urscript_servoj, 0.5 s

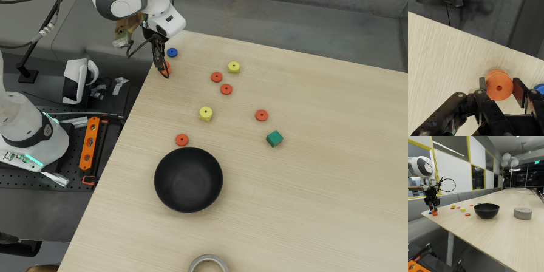R joints 22 -7 14 -148 4 140 23, 347 256 49, -4 -1 -100, -17 99 0, 36. Camera 536 -342 731, -4 46 -89, 100 9 0
servoj([0.3903, -0.1276, 0.2394, -2.5806, 0.0630, 2.4362, 0.4077])
rq_move(146)

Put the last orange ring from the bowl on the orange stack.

servoj([0.3963, -0.1044, 0.2387, -2.5637, 0.0530, 2.4410, 0.4298])
rq_move(254)
